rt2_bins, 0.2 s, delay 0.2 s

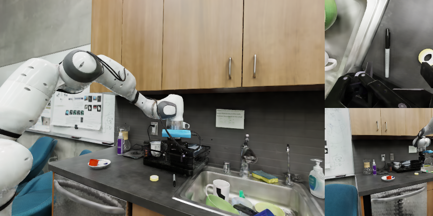R 623 -250 243, 0 0 -100, -34 94 0, 76. Camera -162 -544 517, 91 42 0, 42 -91 2

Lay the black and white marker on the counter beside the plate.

0 129 129 110 127 127 126 165
